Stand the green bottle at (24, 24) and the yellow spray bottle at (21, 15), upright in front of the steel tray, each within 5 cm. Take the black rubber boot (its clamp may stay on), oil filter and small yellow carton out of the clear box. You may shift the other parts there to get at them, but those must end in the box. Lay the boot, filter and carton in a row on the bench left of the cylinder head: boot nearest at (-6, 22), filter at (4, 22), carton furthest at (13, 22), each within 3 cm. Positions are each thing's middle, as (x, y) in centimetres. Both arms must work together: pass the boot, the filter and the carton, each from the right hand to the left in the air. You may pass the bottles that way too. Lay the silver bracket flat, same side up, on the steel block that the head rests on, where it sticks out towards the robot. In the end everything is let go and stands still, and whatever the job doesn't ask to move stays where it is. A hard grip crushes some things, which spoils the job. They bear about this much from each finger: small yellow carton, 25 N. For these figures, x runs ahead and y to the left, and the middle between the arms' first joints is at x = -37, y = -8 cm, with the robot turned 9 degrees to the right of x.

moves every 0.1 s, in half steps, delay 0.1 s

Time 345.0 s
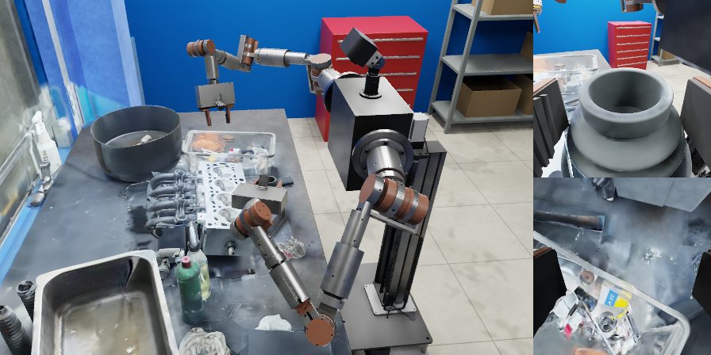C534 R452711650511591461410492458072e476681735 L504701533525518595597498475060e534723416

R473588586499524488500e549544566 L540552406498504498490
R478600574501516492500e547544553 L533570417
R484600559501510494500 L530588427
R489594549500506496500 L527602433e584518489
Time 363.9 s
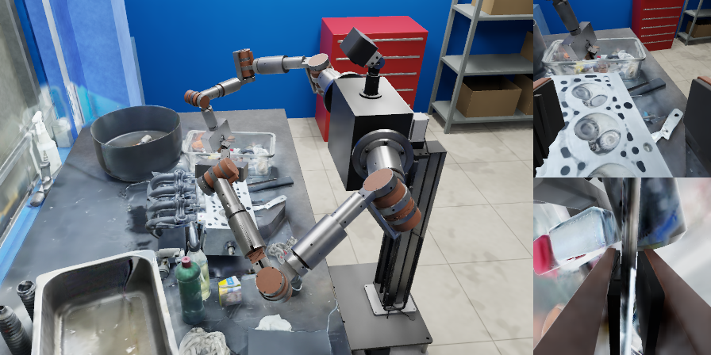C534 R452765682524596515452525416008e478693734 L471697559513535593599500487064e503698432

R489478509504468498493
R484484514508456499493
R484490516510450501493
R484496518510446505493
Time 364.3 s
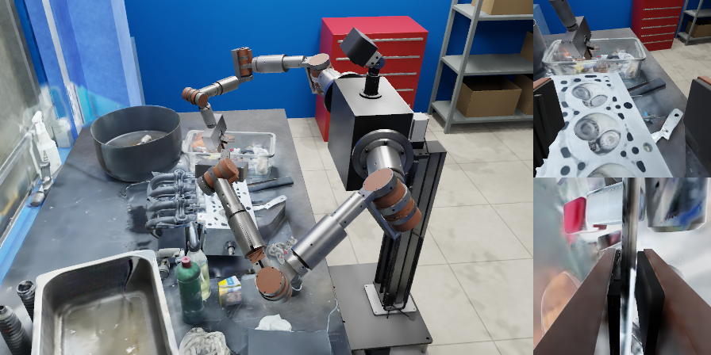C534 R449761685520595525477530407008e476690732 L471697559513535593599500487064e503698432

R484502520509444507493
R486506521509446507493
R490510517509452507493
R492512515507458507493
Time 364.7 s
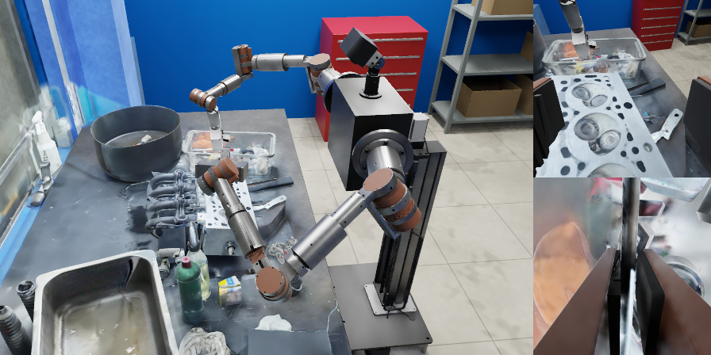C534 R446762689502593537515536408008e476688733 L471697559513535593599500487064e503698432

R495514510503474506493e510510517
R497516506501488506493e509514513
R502514504500494504493
R502508502
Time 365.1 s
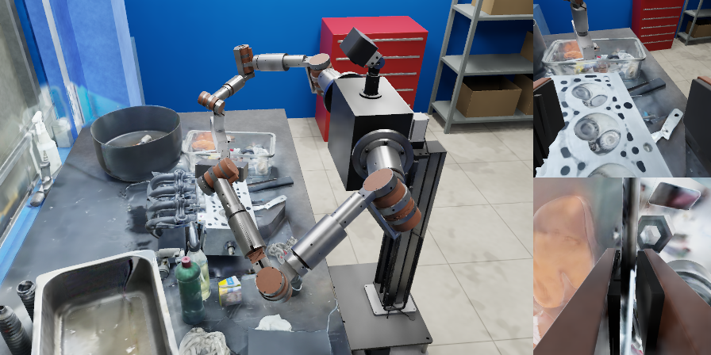C534 R445765691490592539528540413008e477688735 L471697559513535593599500487064e503698432

R500504500500500500514
R500502500500500500508
hold
hold
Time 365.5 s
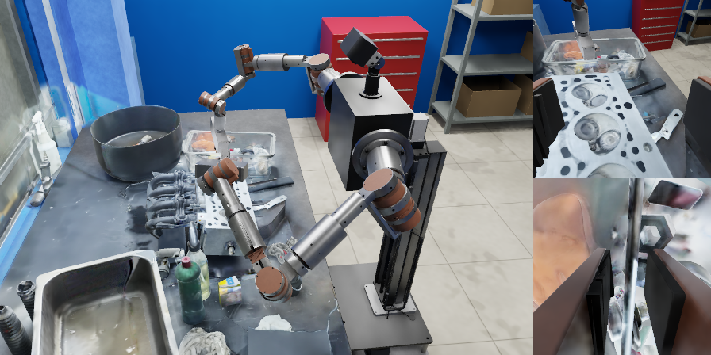C534 R445766691490592538529540413017e478689736 L471697559513535593599500487064e503698432

hold
hold
hold
hold
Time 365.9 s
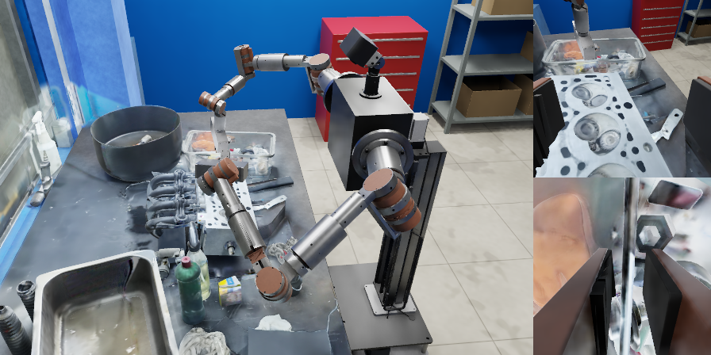C534 R445766691490592538529540413016e478689736 L471697559513535593599500487064e503698432

hold
R500494496
R501486494
R501476488494508495536
R502470480489514491536
R498472478484524484515
R497476475477534475500
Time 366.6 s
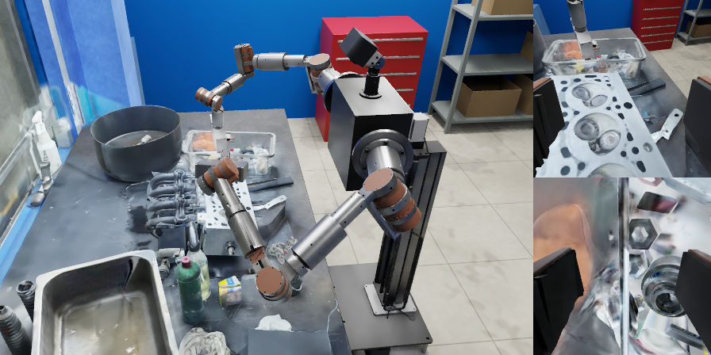C534 R446761689498594534524533409052e477688735 L471697559513535593599500487064e503698432

R495480473473538473500
R495482475471540471500
R494482477473540471500
R494482477475538473500
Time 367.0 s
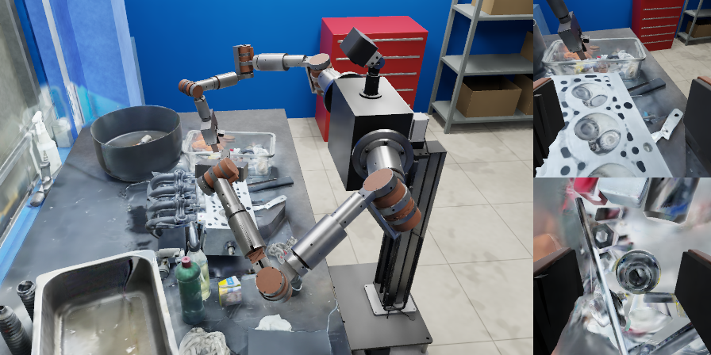C534 R444756683525596510500511401052e476688734 L471697559513535593599500487064e503698432

R498488482482526482500
R499494490489516489500
R498496496495508493500
hold
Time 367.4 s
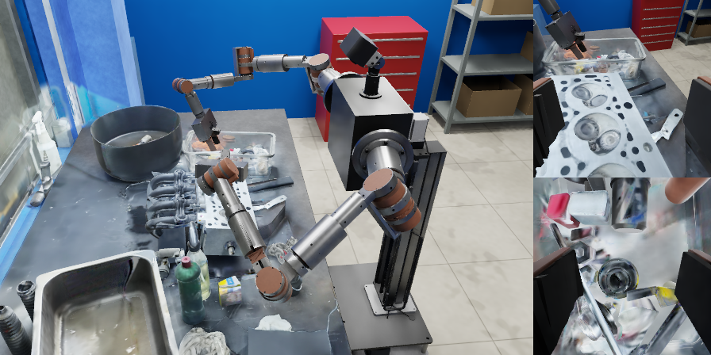C534 R444754680538592493483500401052e476690733 L471697559513535593599500487064e503698432

hold
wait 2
R504510498
R508520497
R517538496
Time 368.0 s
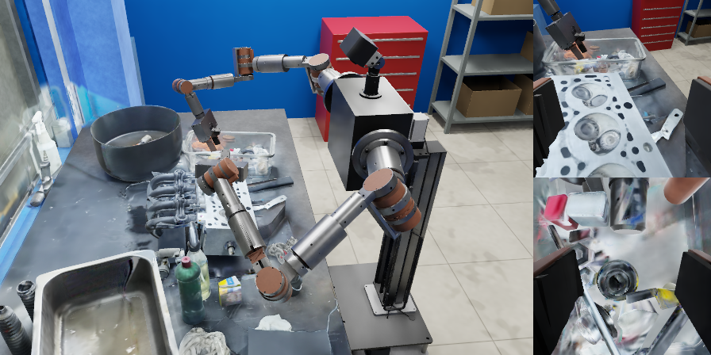C534 R444755679538592493482500402052e477691733 L471697559513535593599500487064e503698432

R523554496500502500500
R522552498
R522548498
R521540496
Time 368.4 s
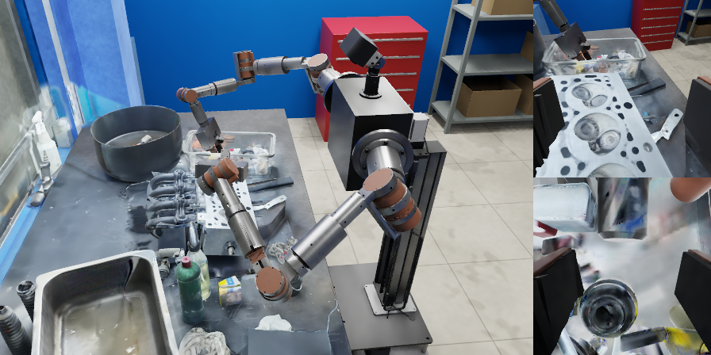C534 R448765678538592492482499402052e478695735 L471697559513535593599500487064e503698432

R518532498
R518524498
R521518496
R516510498
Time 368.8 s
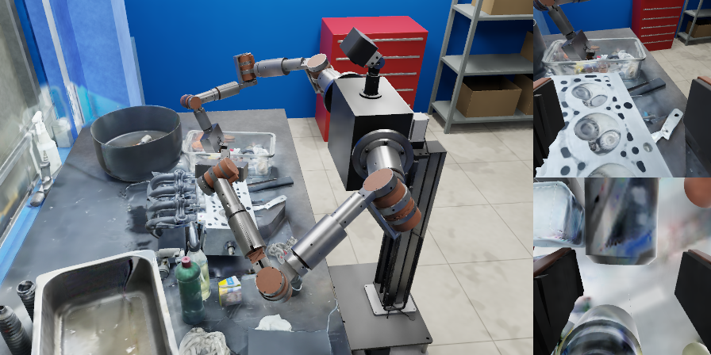C534 R452771677538592492482499402052e480698736 L471697559513535593599500487064e503698432

R512506499
R506504501500500500460
R502502502500500500460
R500500500500500500462
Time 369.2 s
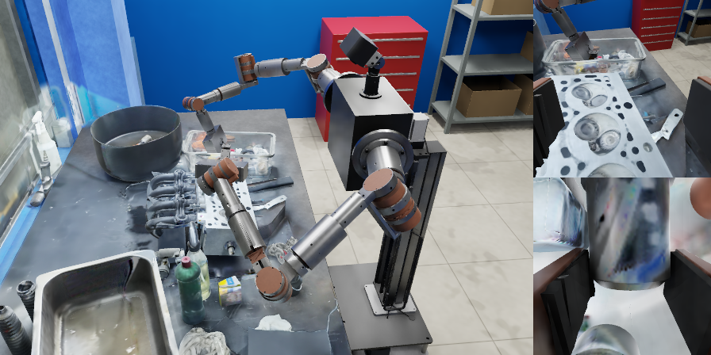C534 R454773677538592492482499402039e481699737 L471697559513535593599500487064e503698432

R500500500500500500462
R500500500500500500462
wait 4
R494498501
R490498501
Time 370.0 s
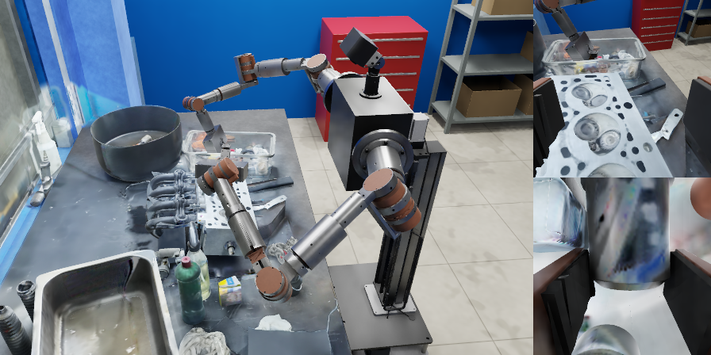C534 R454773677538592492481499402039e481699737 L471697559513535593599500487064e503698432

R480498500
R472496501
R476486501
R480476502
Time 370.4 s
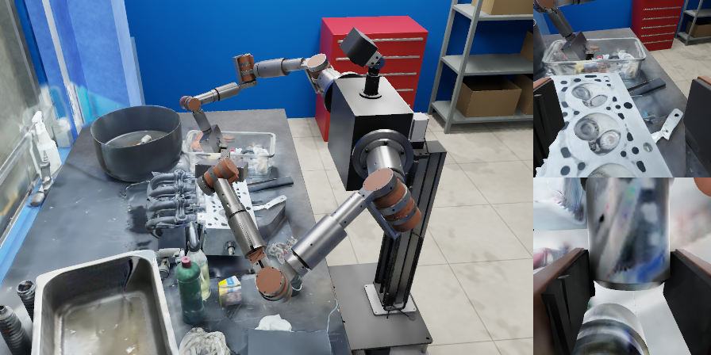C534 R451772678539592492481500402039e479698735 L471697559513535593599500487064e503698432

R486460500
R490446499
R492422497500502500490
R496400496500504500490
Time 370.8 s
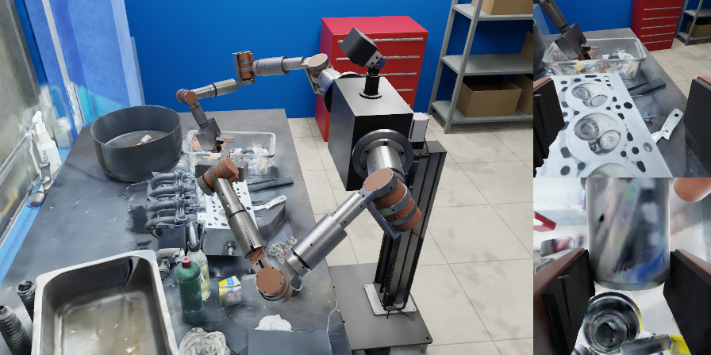C534 R448762678539592493481500402039e478694734 L471697559513535593599500487064e503698432

R500390484498514502490
R503386474498522502490
R509394459500528502490
R514404441500536502490e490484485
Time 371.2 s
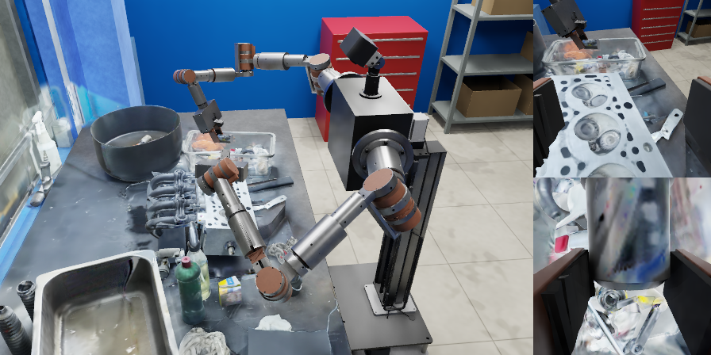C534 R449739674538592487468500405039e476686734 L471697559513535593599500487064e503698432

R522422424500540502490e488496479
R528438410500542502490
R533452397500544502490
R536460387502548502490
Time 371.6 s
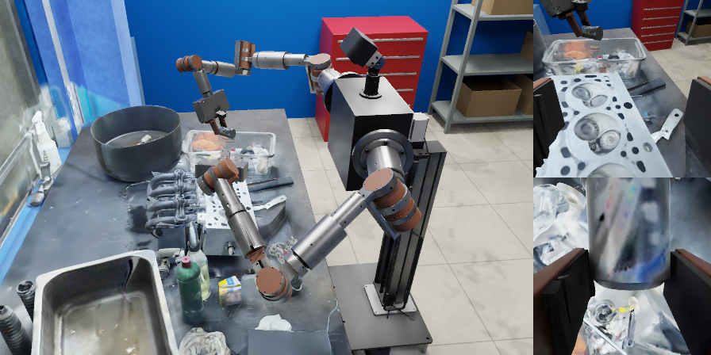C534 R454723656531592477438501421039e474684730 L471697559513535593599500487064e503698432

R539466383502550500490
R539468380500552502490
R539468380502550502490
R541468380502550502490e476496405
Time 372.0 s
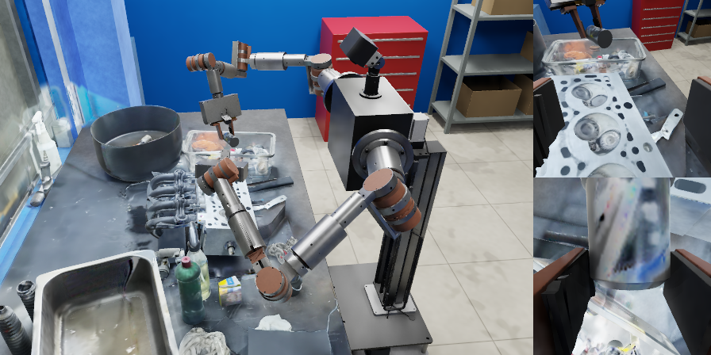C534 R463715630518593467411501454039e469681717 L471697559513535593599500487064e503698432

R541468378500550502490e479494395
R542468376500548502490
R541470384502546502490
R540470388502544502490
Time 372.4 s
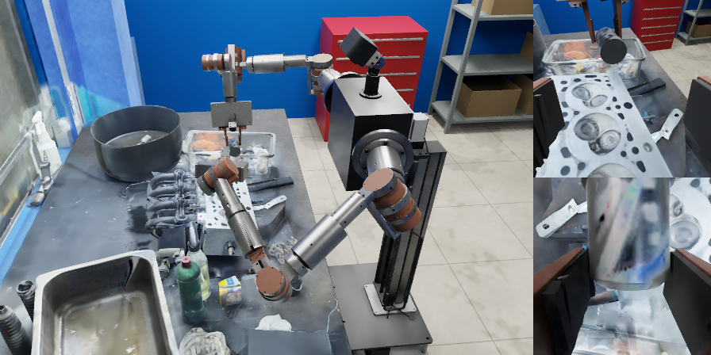C534 R471709604503593464400500493039e466678696 L471697559513535593599500487064e503698432

R529478419500530502490
R520484448500516502490
R509494477500508500490e503500468
R503498494e501508488
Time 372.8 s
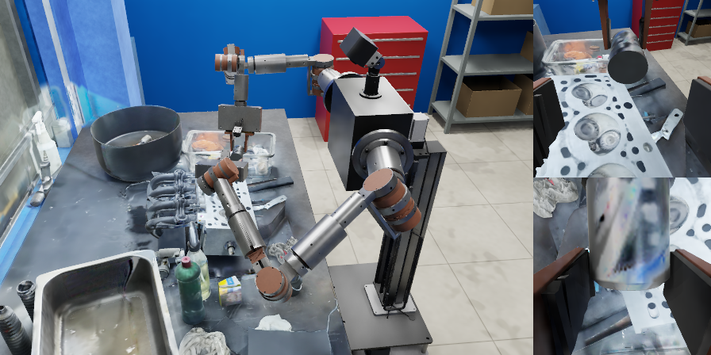C534 R476705589494594465401499514039e466673680 L471697559513535593599500487064e503698432

hold
hold
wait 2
L503504508
L506506519
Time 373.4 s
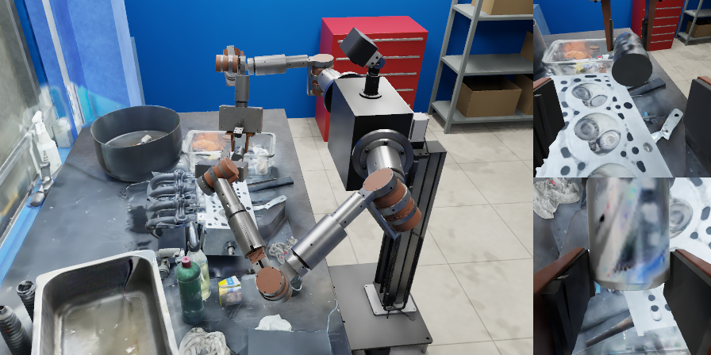C534 R477705588495594465401500514039e467673678 L471697559512535593599500487064e503698432

L512512536
L517518550
L516518552
L515516548500498500500
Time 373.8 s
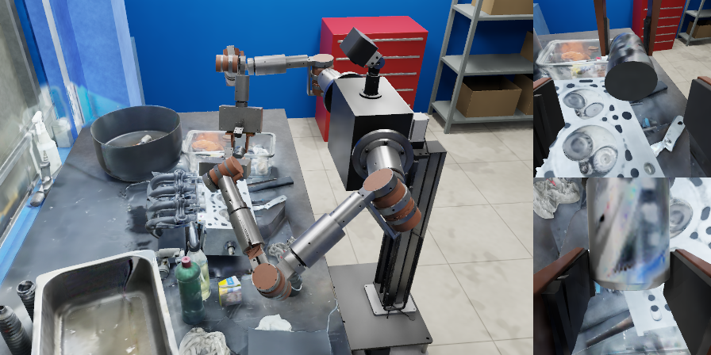C534 R477705588495594465401500514039e467673678 L473700567512535593599500487064e501700436

L512514538
L509512529
L505508525e495520526
L504508523e495524526
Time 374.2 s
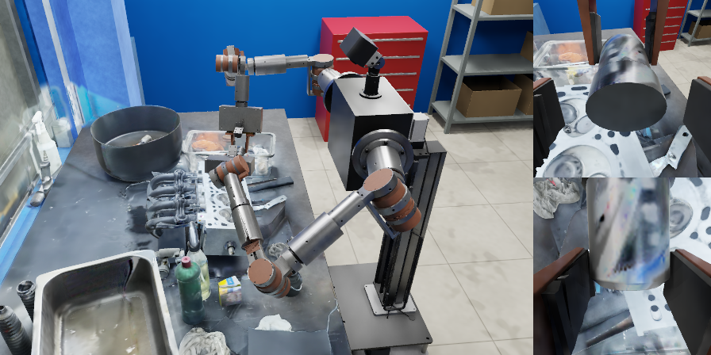C534 R477705588495594465401500514039e467673678 L475703575511535593599500488064e499701441

L504506519
L503504510
L500502504500500500460
L500500502500500500460
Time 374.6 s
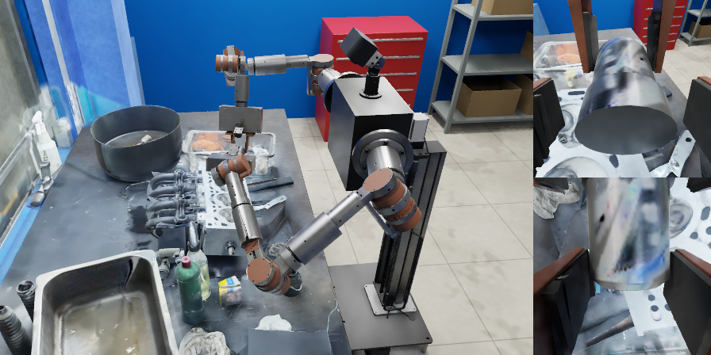C534 R477705588495594465401500514039e467673678 L475704578511535593599500488053e498704444

L500500500500500500460
L500500500500500500460
L500500500500500500460
hold
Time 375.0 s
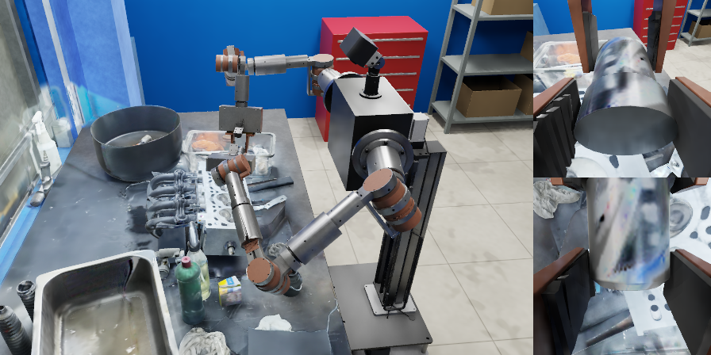C534 R477705588495594465401500514039e467673678 L475704578511535593599500488043e498704445

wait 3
R500500500500500500520
R502500500500500500520
R500500500500500500512
hold
hold
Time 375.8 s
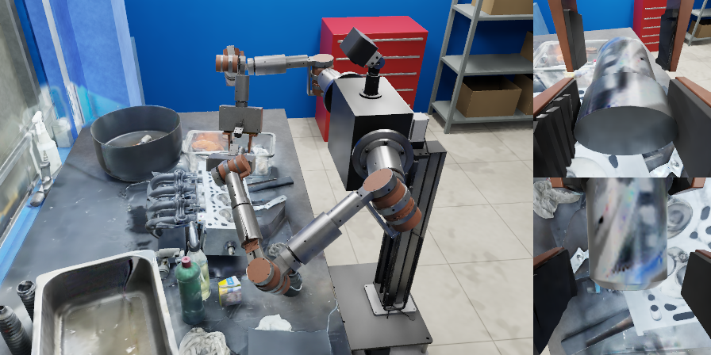C534 R476705588495594465401500514059e467673678 L476704579512536593599500488043e498704445

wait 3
R502490502
R501480506
R502462518
R501448530
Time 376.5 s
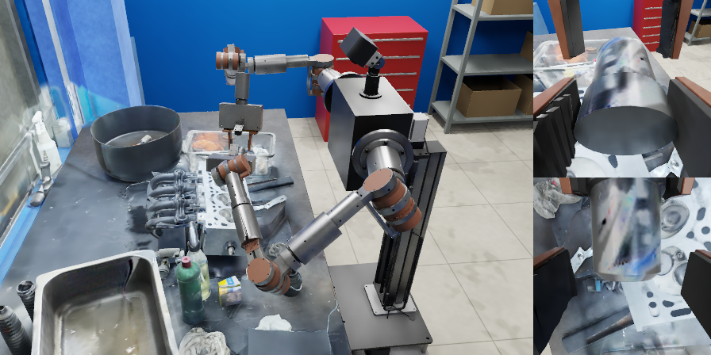C534 R477702589495594465401499514059e467672679 L476704579512536593599500488043e498704444

R497452550 L504500480e509512489
R494460570 L508500463e517512474
R488478591 L516498427
R485494605 L524498392
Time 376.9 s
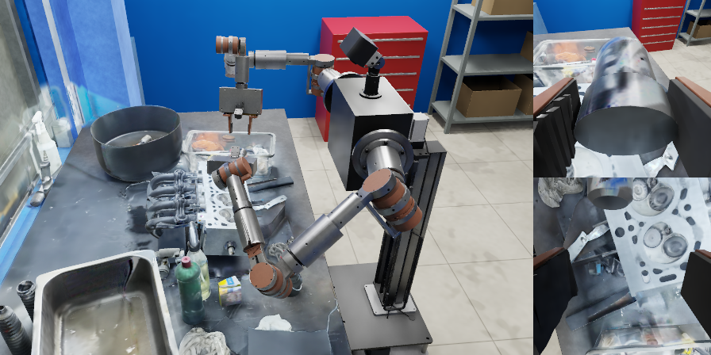C534 R476692602494594465401499514059e466668688 L477704573512535593599500487043e502705440

R485504599e501524585 L523500378498498500490
R486508591e506526577 L522502372
R491506561 L524500370498498500490
R494504538 L524500372
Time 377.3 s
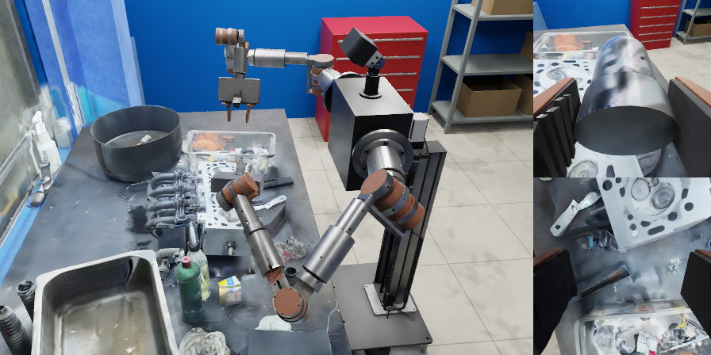C534 R473693622494594465401499514059e466671705 L483703546512535593599500487043e516703419

R498502518 L524502372496498500490
R500500504 L524502372e597450420
L521508380498496500490e600446428
L521518384498494500490
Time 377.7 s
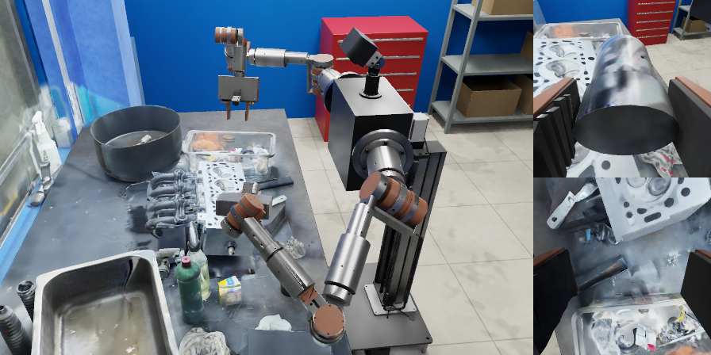C534 R473693626494594465401499515059e467671710 L489703519512537592599500487043e536696402

L519540399498490498490
L515556413498488498490
L515580431496486498490
L512602445496482496490
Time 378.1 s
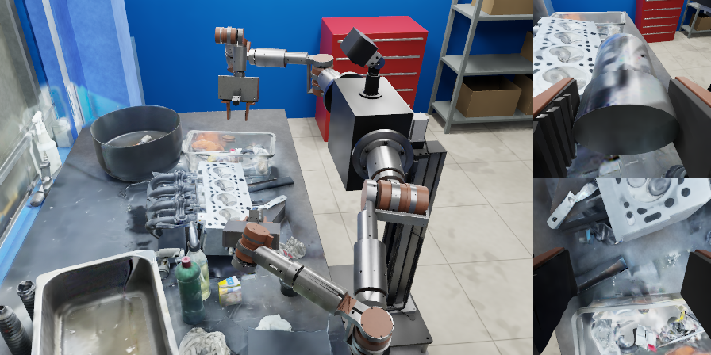C534 R473693626494594465401499515059e467671710 L493712498504538593600501495043e556689392

L510616459500482496490
L507622469502480498490
L507624475500478498490
L505624476500480498490
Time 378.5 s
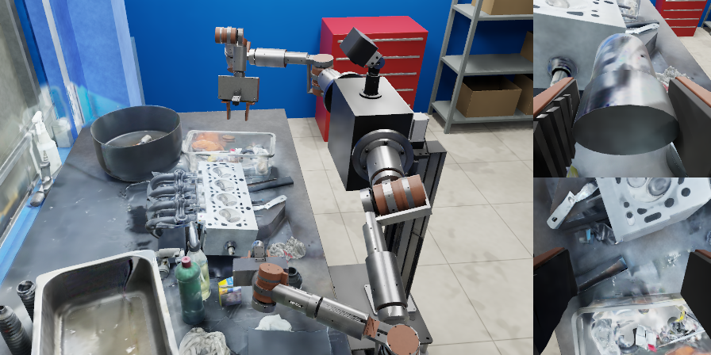C534 R473693626494594465401499515059e467671710 L494737489492539592600500509043e571702393

L506614485500486498490
L503604490502490498490
L503586494502494498490
L502570498
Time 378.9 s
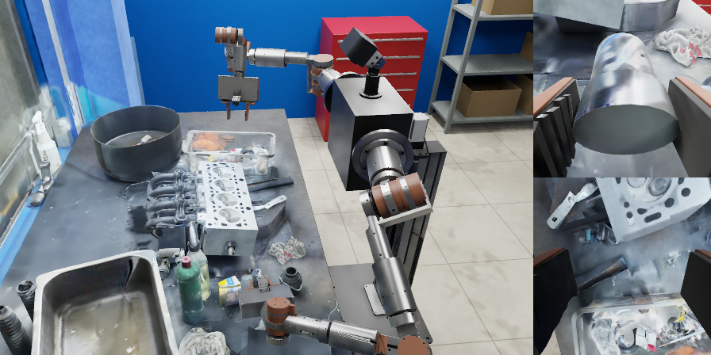C534 R473693626494594465401499515059e467671710 L495761486483539591598499519043e579714397

L500550500
L500532502
L500518502
L500510502
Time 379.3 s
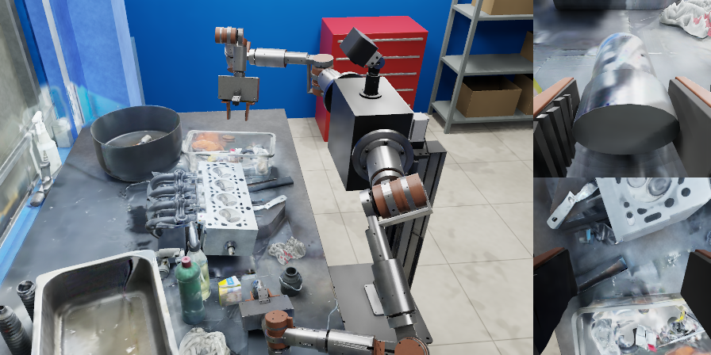C534 R473693626494594465401499515059e467671710 L495771485482538590598499520043e579720400

L500506500500500500514
L500502500500500500514
L500500500500500500508
hold
